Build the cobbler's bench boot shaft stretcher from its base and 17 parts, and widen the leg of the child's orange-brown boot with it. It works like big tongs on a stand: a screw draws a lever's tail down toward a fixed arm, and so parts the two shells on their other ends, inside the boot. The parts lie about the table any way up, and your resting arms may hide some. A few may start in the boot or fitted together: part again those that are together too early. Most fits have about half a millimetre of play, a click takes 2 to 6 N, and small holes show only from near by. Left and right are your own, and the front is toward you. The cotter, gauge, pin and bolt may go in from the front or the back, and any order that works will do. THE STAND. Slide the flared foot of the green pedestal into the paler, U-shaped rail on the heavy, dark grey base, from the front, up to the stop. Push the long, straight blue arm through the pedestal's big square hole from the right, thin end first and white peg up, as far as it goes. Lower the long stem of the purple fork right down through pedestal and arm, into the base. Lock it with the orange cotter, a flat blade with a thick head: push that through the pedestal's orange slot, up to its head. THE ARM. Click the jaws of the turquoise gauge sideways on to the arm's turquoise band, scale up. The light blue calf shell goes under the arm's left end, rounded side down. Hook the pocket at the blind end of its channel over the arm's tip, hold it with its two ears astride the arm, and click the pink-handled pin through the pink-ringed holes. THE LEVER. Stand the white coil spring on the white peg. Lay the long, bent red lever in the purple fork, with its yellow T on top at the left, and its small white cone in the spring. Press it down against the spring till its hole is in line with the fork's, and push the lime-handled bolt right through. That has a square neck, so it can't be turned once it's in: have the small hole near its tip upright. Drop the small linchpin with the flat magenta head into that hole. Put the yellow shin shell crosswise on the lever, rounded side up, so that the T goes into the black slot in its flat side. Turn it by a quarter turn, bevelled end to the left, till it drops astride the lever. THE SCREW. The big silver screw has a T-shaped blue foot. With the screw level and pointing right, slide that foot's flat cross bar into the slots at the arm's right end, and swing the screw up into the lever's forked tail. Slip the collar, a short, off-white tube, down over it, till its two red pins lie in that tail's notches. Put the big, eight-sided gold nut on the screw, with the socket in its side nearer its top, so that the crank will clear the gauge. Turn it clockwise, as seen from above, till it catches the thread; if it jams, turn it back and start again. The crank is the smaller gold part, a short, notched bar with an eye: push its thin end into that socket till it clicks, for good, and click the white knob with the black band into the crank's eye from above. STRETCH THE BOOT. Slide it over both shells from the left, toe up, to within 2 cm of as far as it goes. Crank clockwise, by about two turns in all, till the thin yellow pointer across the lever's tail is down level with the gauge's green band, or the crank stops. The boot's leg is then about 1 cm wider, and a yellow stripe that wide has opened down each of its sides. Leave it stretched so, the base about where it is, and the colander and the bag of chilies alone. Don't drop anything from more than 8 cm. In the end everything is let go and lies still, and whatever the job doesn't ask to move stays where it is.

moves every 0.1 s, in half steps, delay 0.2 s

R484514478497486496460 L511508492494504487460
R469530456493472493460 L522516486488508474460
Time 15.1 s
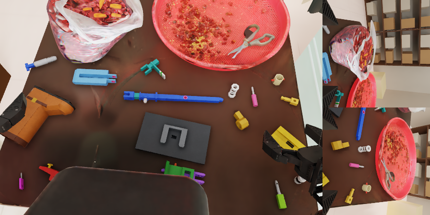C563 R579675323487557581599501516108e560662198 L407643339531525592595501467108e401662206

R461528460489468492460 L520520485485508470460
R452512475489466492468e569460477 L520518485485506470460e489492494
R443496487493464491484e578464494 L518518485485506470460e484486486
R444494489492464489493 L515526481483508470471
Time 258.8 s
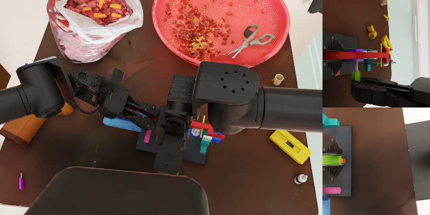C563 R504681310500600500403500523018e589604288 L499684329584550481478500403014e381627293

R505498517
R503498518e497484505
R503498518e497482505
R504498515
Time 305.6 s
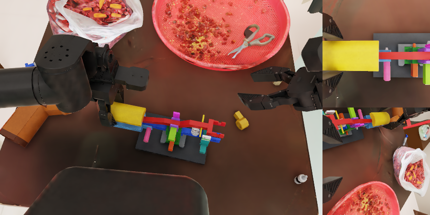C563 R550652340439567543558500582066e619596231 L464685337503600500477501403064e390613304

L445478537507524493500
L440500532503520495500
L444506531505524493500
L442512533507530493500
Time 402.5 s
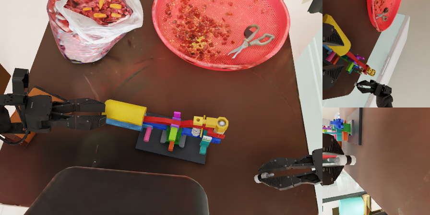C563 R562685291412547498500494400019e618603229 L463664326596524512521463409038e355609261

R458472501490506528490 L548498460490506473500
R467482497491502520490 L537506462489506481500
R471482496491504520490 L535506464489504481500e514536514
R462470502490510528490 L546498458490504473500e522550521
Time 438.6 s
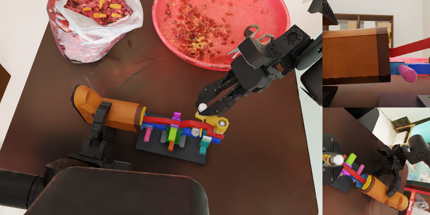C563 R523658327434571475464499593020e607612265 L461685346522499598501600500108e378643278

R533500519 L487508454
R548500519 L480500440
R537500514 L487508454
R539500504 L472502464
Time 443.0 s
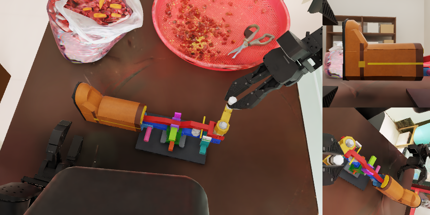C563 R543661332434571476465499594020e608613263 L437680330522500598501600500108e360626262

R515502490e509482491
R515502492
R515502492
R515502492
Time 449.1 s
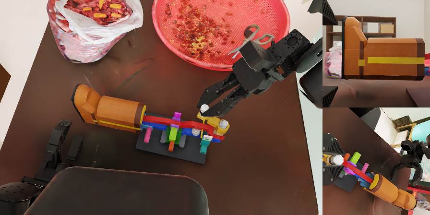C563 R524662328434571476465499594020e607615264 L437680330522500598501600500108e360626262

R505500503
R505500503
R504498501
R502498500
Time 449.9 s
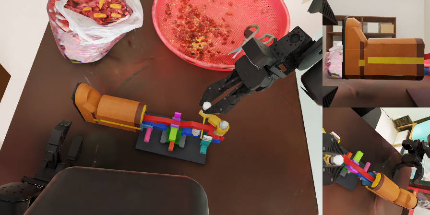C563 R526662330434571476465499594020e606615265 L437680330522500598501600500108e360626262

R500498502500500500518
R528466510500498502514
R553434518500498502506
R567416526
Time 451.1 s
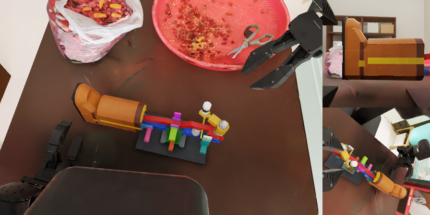C563 R548637335434571476465500594036e608606266 L437680330522500598501600500108e360626262

R494498499
R496498499
hold
hold
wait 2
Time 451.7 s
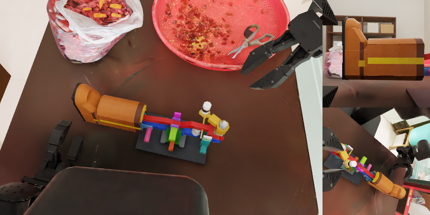C563 R547637335434571475464499593036e608606266 L437680330522500598501600500108e360626262

hold
hold
hold
hold
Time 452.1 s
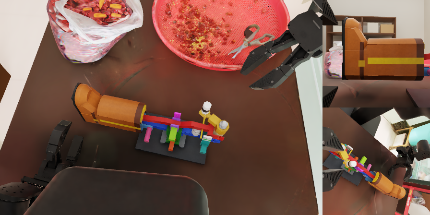C563 R547637335434571475464499593036e608606266 L437680330522500598501600500108e360626262

hold
hold
hold
hold
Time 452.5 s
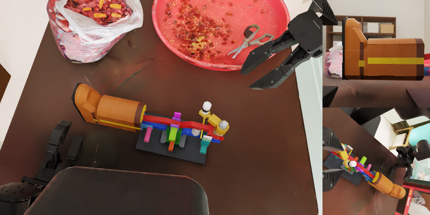C563 R547637335434571475464499593036e608606266 L437680330522500598501600500108e360626262

hold
hold
hold
hold
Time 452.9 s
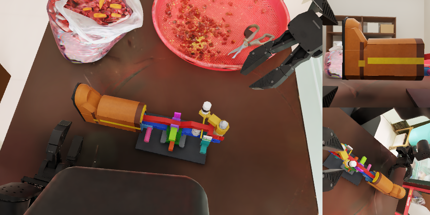C563 R547637335434571475464499593036e608606266 L437680330522500598501600500108e360626262

done
